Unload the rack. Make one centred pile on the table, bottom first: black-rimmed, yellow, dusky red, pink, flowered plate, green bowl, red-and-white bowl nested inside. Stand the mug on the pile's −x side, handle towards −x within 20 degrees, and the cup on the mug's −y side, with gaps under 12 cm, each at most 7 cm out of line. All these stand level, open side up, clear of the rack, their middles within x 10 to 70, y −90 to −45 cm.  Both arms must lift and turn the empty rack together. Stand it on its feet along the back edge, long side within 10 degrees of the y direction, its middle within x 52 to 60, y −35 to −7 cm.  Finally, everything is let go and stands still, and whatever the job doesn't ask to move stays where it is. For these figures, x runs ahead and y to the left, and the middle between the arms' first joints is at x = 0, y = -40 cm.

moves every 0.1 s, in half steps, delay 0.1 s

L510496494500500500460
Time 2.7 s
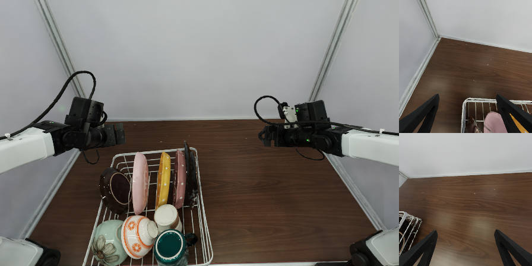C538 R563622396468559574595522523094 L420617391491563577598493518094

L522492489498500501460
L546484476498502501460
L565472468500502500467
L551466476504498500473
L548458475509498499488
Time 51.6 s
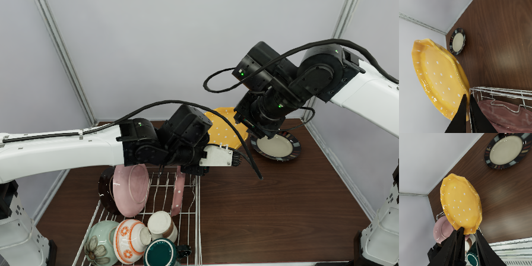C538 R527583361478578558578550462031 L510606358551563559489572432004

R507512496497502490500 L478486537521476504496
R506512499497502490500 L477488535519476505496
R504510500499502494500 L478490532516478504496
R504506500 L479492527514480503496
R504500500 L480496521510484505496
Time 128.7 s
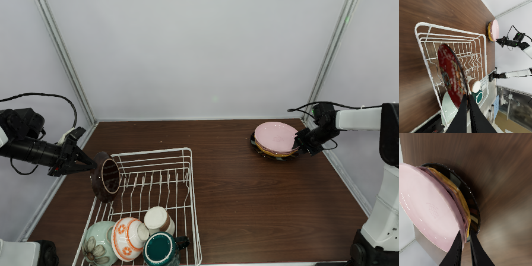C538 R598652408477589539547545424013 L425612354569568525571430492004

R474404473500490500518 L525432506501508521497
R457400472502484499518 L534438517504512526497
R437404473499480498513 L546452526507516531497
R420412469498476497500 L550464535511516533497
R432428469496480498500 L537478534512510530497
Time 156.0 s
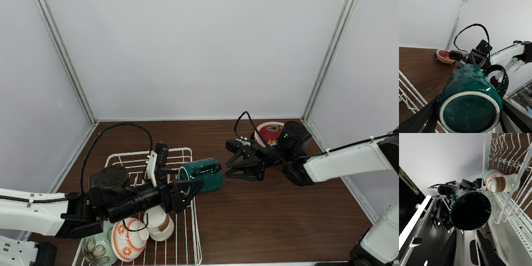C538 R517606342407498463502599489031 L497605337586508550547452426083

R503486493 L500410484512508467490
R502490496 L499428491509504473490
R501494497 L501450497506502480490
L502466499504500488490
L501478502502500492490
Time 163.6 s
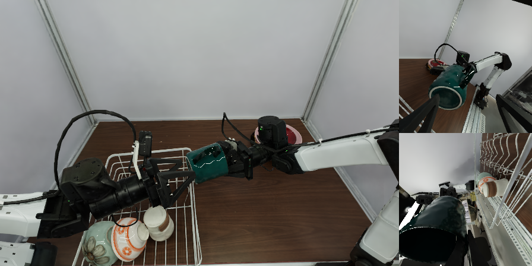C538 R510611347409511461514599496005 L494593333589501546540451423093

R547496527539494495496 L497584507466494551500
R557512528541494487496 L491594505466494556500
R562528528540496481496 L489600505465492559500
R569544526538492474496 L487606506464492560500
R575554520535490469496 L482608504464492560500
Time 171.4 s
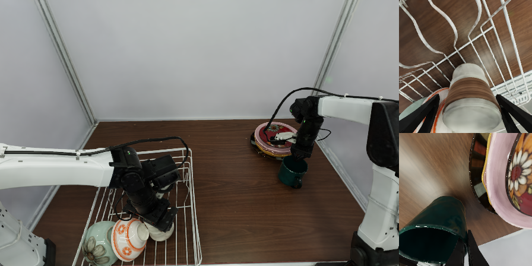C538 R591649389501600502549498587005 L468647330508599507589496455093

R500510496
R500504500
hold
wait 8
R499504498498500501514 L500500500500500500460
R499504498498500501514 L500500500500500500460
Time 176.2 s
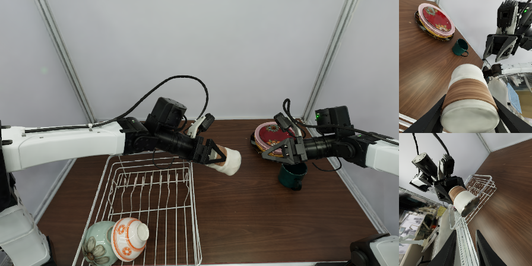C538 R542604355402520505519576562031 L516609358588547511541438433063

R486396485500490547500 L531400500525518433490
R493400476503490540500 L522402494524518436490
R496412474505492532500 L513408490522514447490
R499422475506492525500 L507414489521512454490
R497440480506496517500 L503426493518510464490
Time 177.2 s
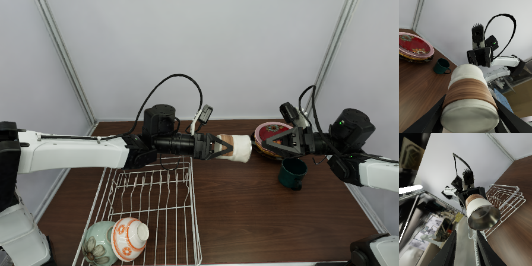C538 R541590352400496499496580559031 L520598357599515507515435425063

R496478498 L497468499508504490490
R498482501 L497478499507502493490
R500486504 L497484499504500495490
R500490507 L497488499
R500492507 L497492499
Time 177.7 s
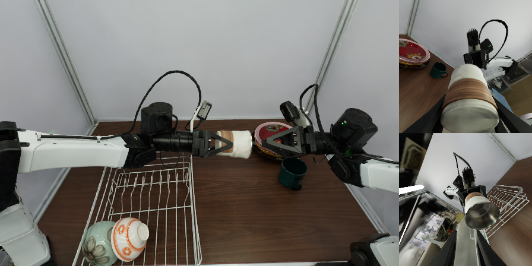C538 R541589351400495499495580560031 L520595357599510505511437423063

R500492504 L497496499
R499494503 L497496499
R499494503
R499496503
R500498500
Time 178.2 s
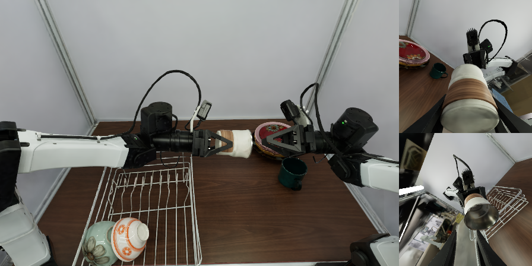C538 R541588352400494500496579561031 L520595357599510505511437423063

hold
hold
hold
L501506502
L501508502
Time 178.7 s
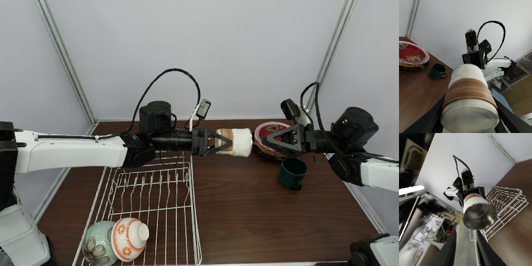C538 R541588352400494500495579561031 L520594357599509505510437423063

L501506502
R490500499 L501506502
R482498497 L501506502
R465496496500500500500 L501506502
R457494498 L501504502
R456496501503506501500 L500504500
R462500507502508499500
R470506512500508500500
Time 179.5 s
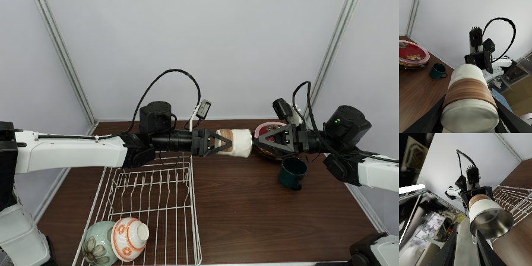C538 R534585349400493497493579561031 L520594357599510505510437423063

R476506515499508498500
R478508514499506498500
R478504511
R482504509
R482506509
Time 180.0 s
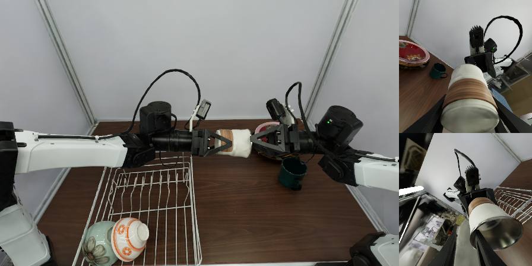C538 R529585349400493499494579561031 L520594357599510505511437423063

R484506508
R486506508
R491506508
R495506508
R497508507
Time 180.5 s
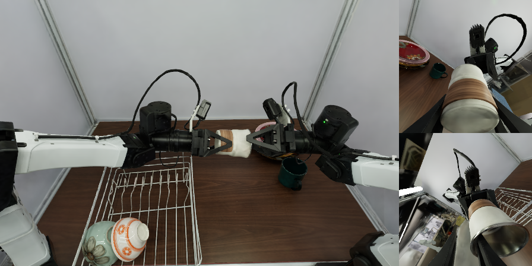C538 R528585349400493500495580560031 L520594357599510505511437423063

R496506505
R496506505
R496506505
R498504504
hold
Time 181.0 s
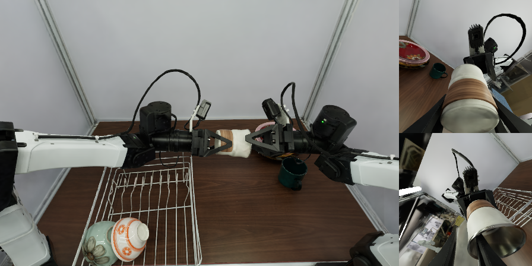C538 R527586350400494501496579561031 L520594357599510505511437423063

hold
hold
hold
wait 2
R501500497500500500468 L501500502
R499500498500500500468
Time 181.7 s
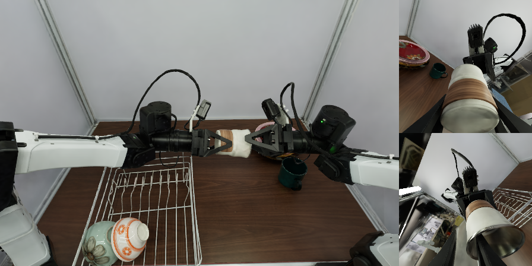C538 R527586350400494501496579561018 L520594357599510505511437423063

R499500498500500500482
R501496497 L501504502
R501496497 L501504502496500500526
R501496497 L501504502496500500526
L501504502497500502524
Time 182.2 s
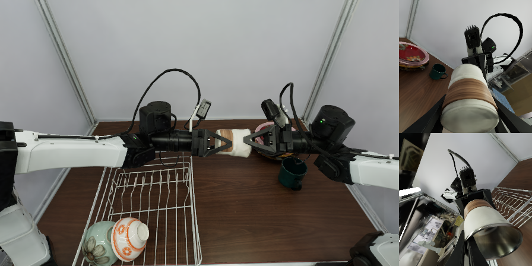C538 R527587350400495501497580560005 L520594357599509505510437423087

R502496499 L501504502
R502496499 L501504502
R502496499
R502496499
R506496499 L498502501
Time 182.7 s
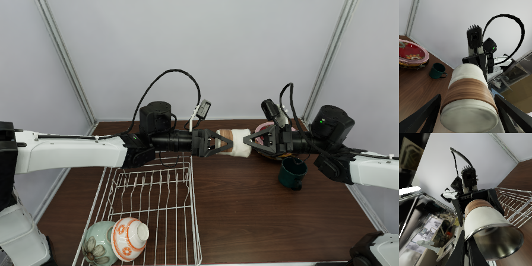C538 R527587350400495501497579561005 L520594357599510505510437423088

R511498498 L496500500
R519500500 L487498501
R529504501502500499496 L479498501
R541514513503504493496 L475502497505502504479
R546526521503506486496 L469510491505504509479
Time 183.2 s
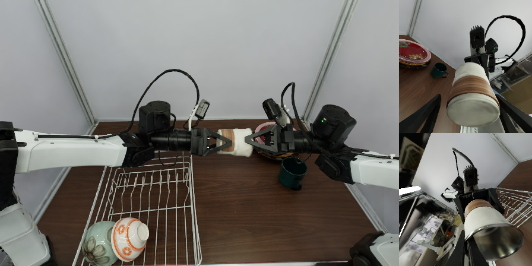C538 R530586352400495502497578562005 L518595359599511507513436424081

R549546531503510475496 L469520479508508516486
R552556536503510466496 L468532478510512524500
R563556534506512459496 L471548468511516533500
R573558528507512454496 L473556463512520539500
R585562509506512452496 L471550457515520540500
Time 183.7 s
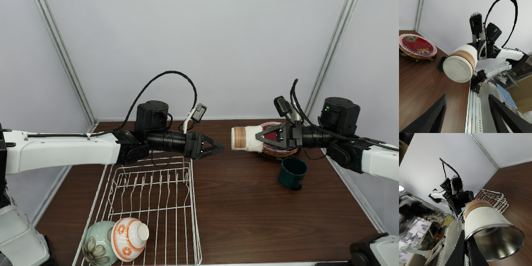C538 R540592361402512514519574565005 L514603358596526505520441422068

R590562494504510453496 L467536454518522538500
R573556481500506462496 L471520457515518528500
R575548473500504462496 L467516457515516528500
R578540471500504462496 L466518455516516530500
R573528474502504468496 L470514458516514526500
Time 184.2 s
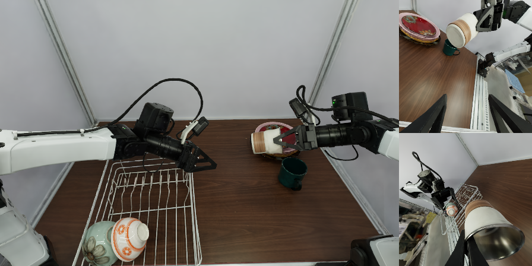C538 R555600363410536524542562566005 L508612353589546499525450417067

R578530474503506466496 L466516453517516527500
R580536470500506462496 L460518450517516532500
R567530471499506468496 L464514456514514527500
R571528478500506465496 L459514452516516530500
R573532481499506463496 L453518449515516533500
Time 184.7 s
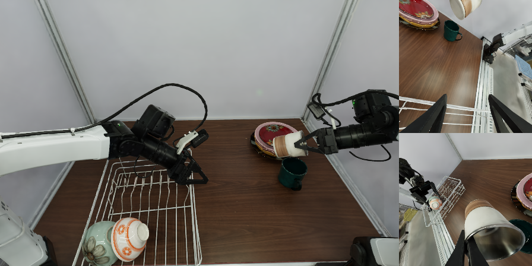C538 R570604362422553533559547565005 L502617346578562497528460413067

R561526484498506471496 L460512457514514527500
R566530493496508467496 L454514455515514528500
R568538496493508465496 L449516454514516531500
R560532499492508472496 L454512460511514526500
R567538506490510469496 L451516457510516529500
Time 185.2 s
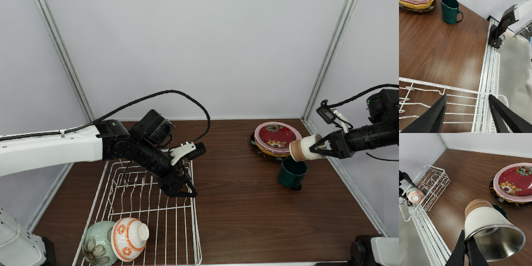C538 R584608363439569540573529562005 L494622339565576496528471408067

R569544509486510466496 L446518458513516532500
R557536510488508472496 L453514461512514528500
R563542515486510469496 L448516457512516530500
R567546518484512465496 L442518458513516532500
R556540515485510472496 L448518464509514527500
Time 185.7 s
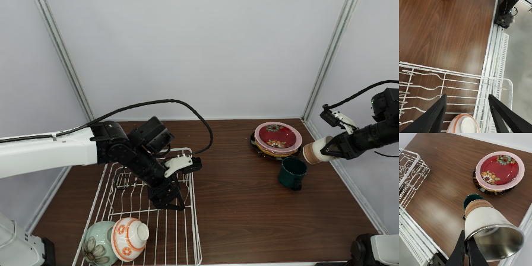C538 R595615367457581539581516557005 L486626334550586497526482405067

R558546523482510467496 L441524461510516531500
R562552528480508463496 L432530457508516537500
R557562536477506458496 L420538453509520546500
R550568535474502457496 L416542450509520549500
R531552523479500469496 L428536462506516541500
